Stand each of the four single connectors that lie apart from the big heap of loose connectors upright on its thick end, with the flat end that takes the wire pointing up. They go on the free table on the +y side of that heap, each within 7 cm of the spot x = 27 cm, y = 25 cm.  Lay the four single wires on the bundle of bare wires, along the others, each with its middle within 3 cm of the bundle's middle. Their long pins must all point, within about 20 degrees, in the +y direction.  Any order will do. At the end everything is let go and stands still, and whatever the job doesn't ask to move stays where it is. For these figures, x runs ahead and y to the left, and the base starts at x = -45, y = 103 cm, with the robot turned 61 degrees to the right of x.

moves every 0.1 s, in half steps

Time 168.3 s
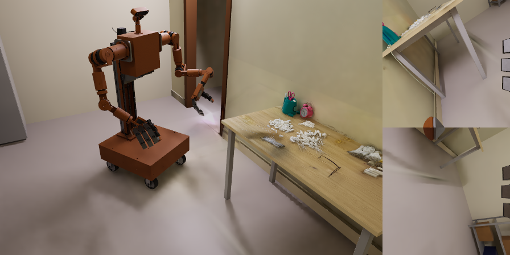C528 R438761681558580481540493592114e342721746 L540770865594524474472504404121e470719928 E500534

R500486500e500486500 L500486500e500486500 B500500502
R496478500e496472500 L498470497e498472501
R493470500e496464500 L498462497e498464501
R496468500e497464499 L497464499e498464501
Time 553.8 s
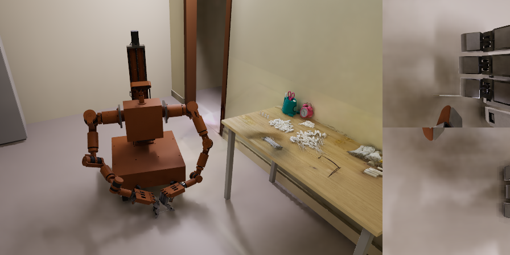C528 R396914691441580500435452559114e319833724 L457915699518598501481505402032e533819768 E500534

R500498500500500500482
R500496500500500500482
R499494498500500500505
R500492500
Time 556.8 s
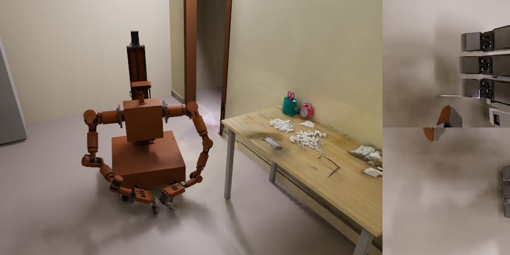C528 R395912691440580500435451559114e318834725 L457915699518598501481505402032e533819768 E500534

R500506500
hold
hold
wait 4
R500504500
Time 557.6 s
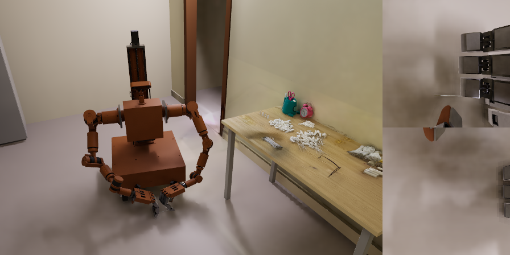C528 R396913691440580500435451558114e318834725 L457915699518598501481505402032e533819768 E500534

R500504500
hold
R498504500
hold
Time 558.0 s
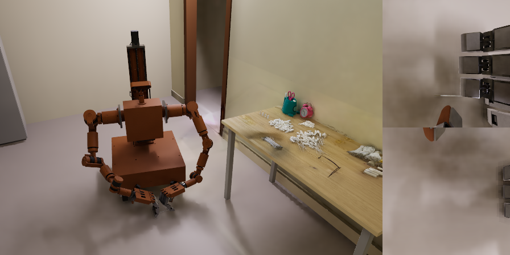C528 R396913691440580500435451558114e318834725 L457915699518598501481505402032e533819768 E500534

hold
R498500500
R497500497
R498502500
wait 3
R500498500
R500496500
R502496500
R504494501
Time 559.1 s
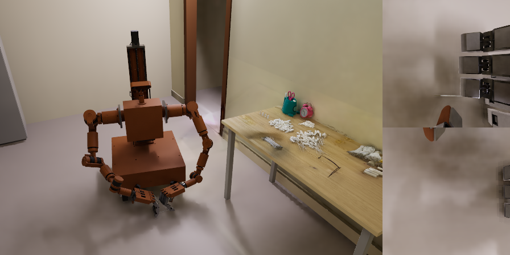C528 R396913691440580500435452558114e318834725 L457915699518598501481505402032e533819768 E500534

R504496501
R506500501
R504502501
R498502500
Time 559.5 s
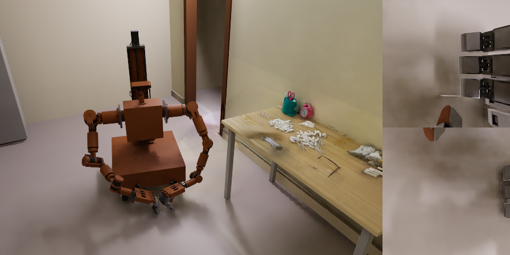C528 R396912692440580500435451558114e319834725 L457915699518598501481505402032e533819768 E500534

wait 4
R500502500
R500504500
hold
R500504500
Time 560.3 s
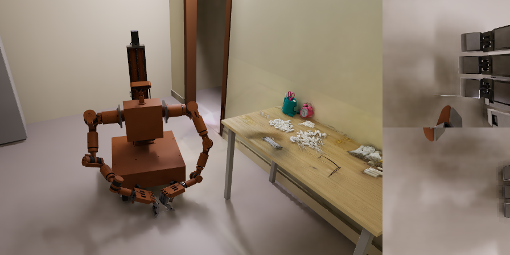C528 R396913692440580500435451558114e319834725 L457915699518598501481505402032e533819768 E500534

hold
hold
R498502500
hold
R498502500
R498502500
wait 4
R500502500
R500504500
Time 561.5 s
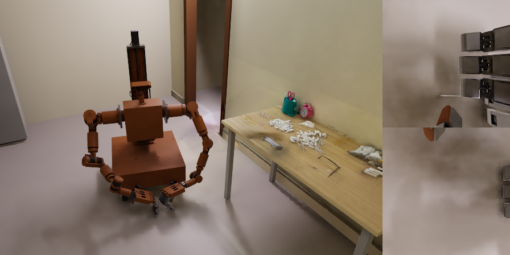C528 R396913692440580500435451558114e319834725 L457915699518598501481505402032e533819768 E500534

R500504500
hold
hold
hold
hold
hold
R498502500
hold
R498502500
hold
R496500499
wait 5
R500500500
R500496500
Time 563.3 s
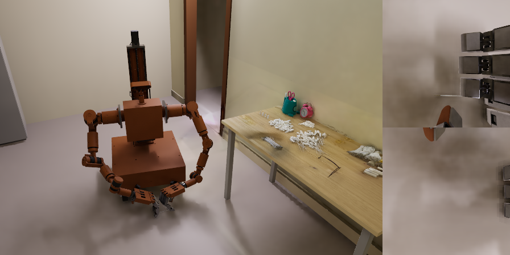C528 R396914691440580500435451558114e319834725 L457915699518598501481505402032e533819768 E500534

R502494500
R502494500
R504496501
R506498501
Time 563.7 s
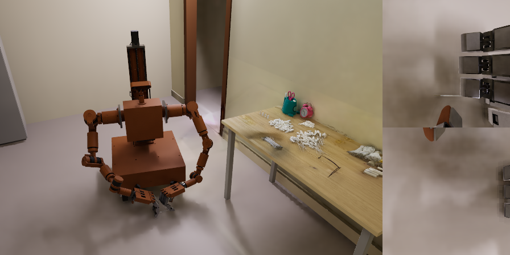C528 R396913691440580500435452559114e318834725 L457915699518598501481505402032e533819768 E500534

R506500501
R505502503
R503502503
R500502500
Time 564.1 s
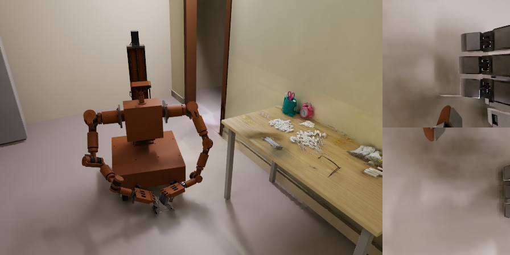C528 R396912691440580500435452559114e319834725 L457915699518598501481505402032e533819768 E500534

hold
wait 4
R500502500
R500504500
R500504500
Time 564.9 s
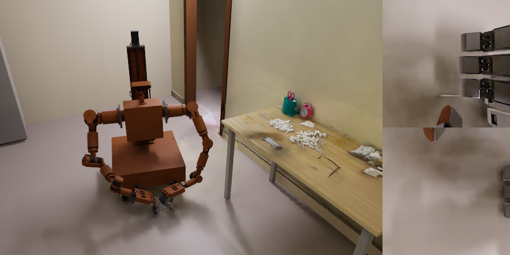C528 R396913691440580500435451558114e319834725 L457915699518598501481505402032e533819768 E500534

R500504500
R500504500
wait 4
R498502500
R499502498
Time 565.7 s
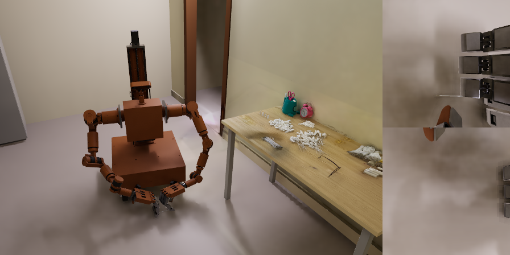C528 R396913692440580500435451558114e319834725 L457915699518598501481505402032e533819768 E500534

R498502500
R496502499
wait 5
R498500500
R496500499
R498500500
hold
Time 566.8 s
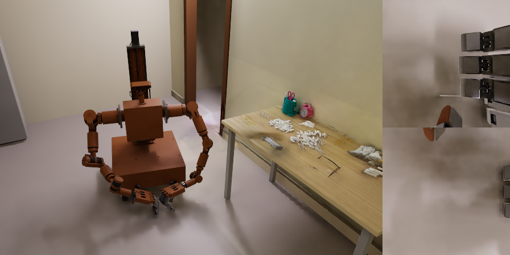C528 R396914691440580500435451558114e319834725 L457915699518598501481505402032e533819768 E500534

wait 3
R498496500
R500490500
R504492501
R507496504
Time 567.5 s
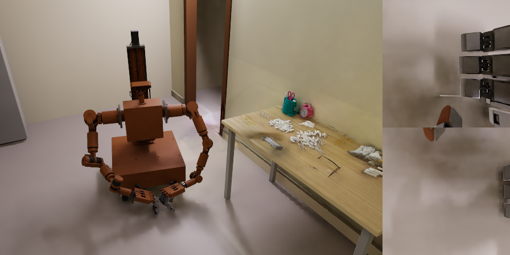C528 R396912691440580500435452559114e318834724 L457915699518598501481505402032e533819768 E500534

R509500504
R507502504
R503504503
R502506500
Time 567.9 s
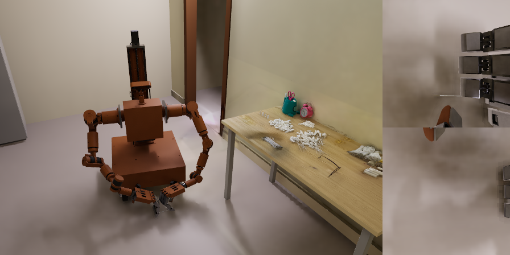C528 R397912691440580500435452559114e319834725 L457915699518598501481505402032e533819768 E500534

hold
hold
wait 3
R500502500
R500504500
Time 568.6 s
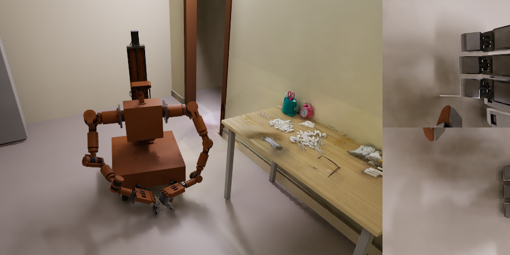C528 R397913692440580500435451559114e319834725 L457915699518598501481505402032e533819768 E500534

R500504500
hold
R500504500
hold
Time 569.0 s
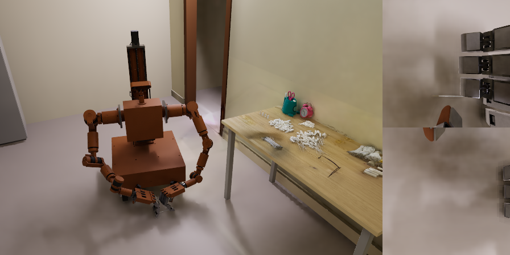C528 R397913692440580500435451558114e319834725 L457915699518598501481505402032e533819768 E500534

hold
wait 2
R500496500
R500488500
R503494503
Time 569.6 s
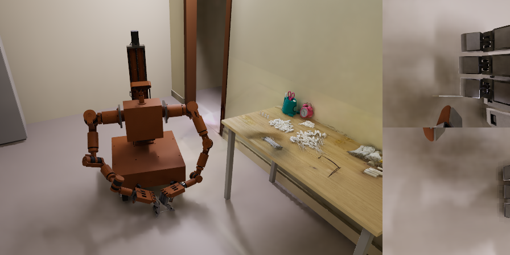C528 R398912692440580499435452559114e319834725 L457915699518598501481505402032e533819768 E500534

R505500503
R504504501
R502506500
R502504500
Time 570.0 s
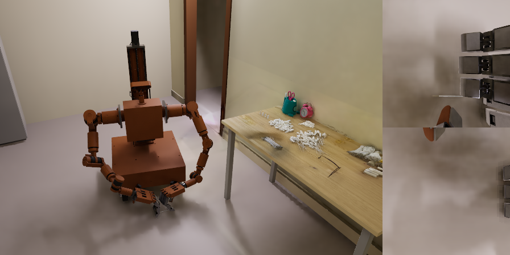C528 R397913692440580500435451559114e320834725 L457915699518598501481505402032e533819768 E500534

R502504500
hold
R500502500
hold
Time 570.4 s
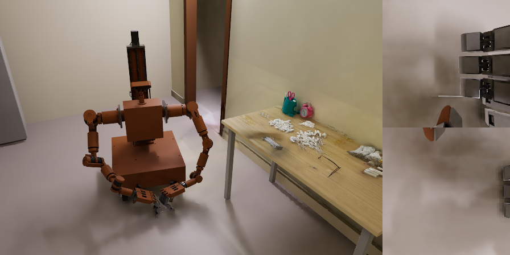C528 R398913692440580500435451558114e320834725 L457915699518598501481505402032e533819768 E500534

hold
hold
hold
hold
R498502500
hold
R498502500
R497502497
R497500497
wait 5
R498502500
hold
R498502500
R496502499
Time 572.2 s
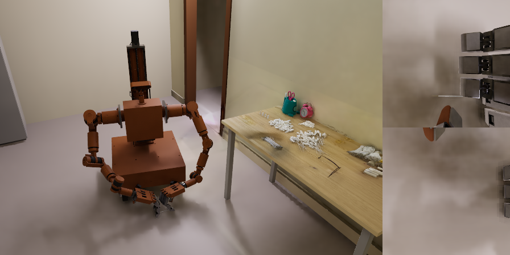C528 R397913692440580500435452558114e320834725 L457915699518598501481505402032e533819768 E500534

hold
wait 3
R498502500
R498504500501500496500
R496506499501500494500
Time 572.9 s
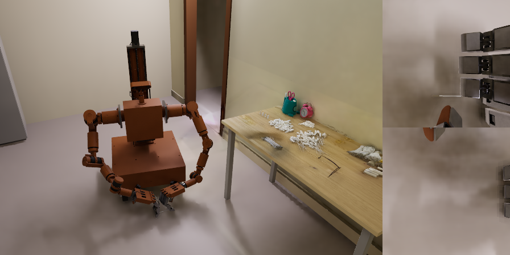C528 R397914692442581500434453558114e319834725 L457915699518598501481505402032e533819768 E500534

R496508499503500495500
R496508499503500495500
R496506499
R496506499501500494500
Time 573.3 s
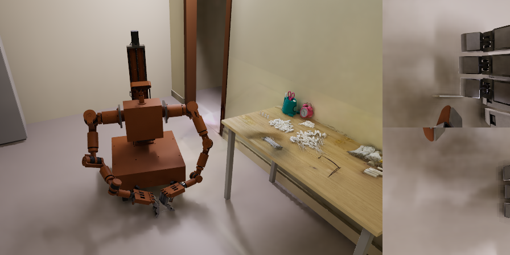C528 R396915692445583501432454557114e319833724 L457915699518598501481505402032e533819768 E500534

R496506499503500495500
R496506499503500495500
R496508499503500495500
R496506499503500495500
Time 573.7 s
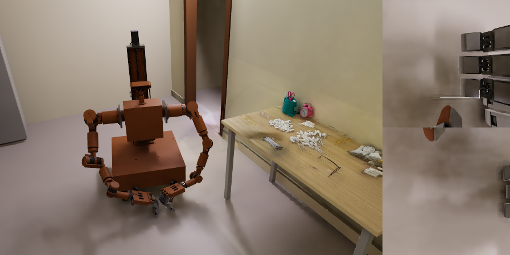C528 R395917691448586503430456556114e320833723 L457915699518598501481505402032e533819768 E500534

R496506499
R498504500
hold
hold
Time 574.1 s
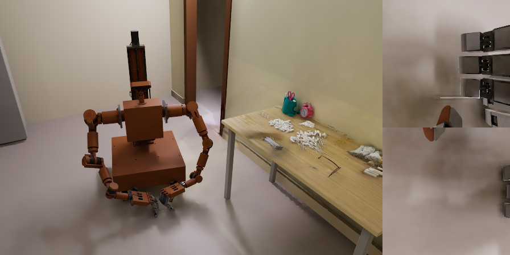C528 R395917691449586504430456556114e320832722 L457915698518598501481505402032e533819768 E500534

hold
R500502500500500498500
R498504500
R496504499501500496500
R496504499
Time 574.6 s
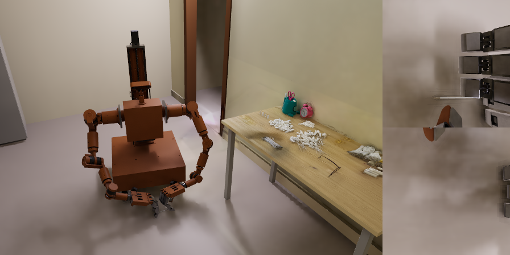C528 R394918691451587504429457556114e320832722 L457915698518598501481505402032e533819768 E500534

R496504499503502497500
R496504499
R496504499501500496500
R498504500
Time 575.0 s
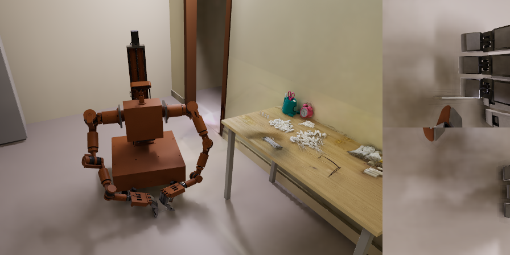C528 R394919691453588505428458556114e320831721 L457915698518598501481505402032e533819768 E500534

R498504500503500497500
R497504497
R497504497501500496500
R498504500
